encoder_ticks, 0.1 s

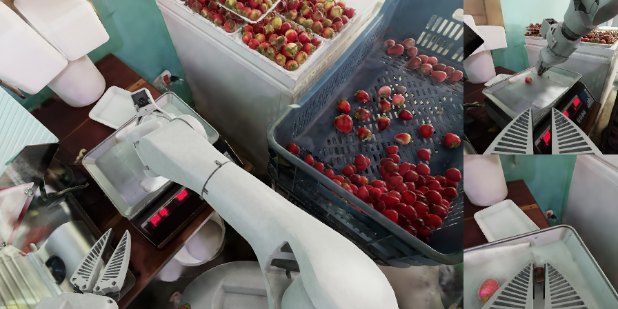R joints 12 18 -68 -40 73 -41 -31, 660 268 137, 58 34 -74, 51 -86 0, 15. L joints 131 14 -11 -162 -16 16 10, 331 265 224, 91 1 -41, 0 -100 -3, 27. Camera 286 -23 767, 40 11 -91, 8 -99 -9
2190,2251,1276,1592,2877,1579,1693,15,3534,2207,1920,203,1866,2228,2167,27

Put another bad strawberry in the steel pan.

2189,2251,1276,1592,2877,1579,1693,16,3534,2207,1920,203,1866,2228,2167,28
